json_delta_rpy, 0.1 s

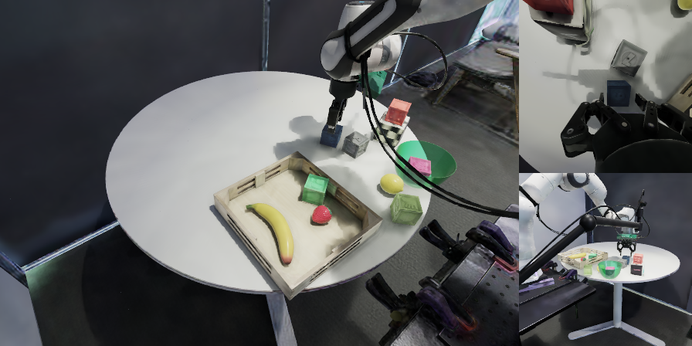R 674 -164 64, -2 0 -100, -45 90 1, 74. Camera 222 490 608, 56 -44 -71, -61 -79 1

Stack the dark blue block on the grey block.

{"arm": {"position": {"x": -0.5, "y": 0.1, "z": -2.2}, "grip": 0.84}}
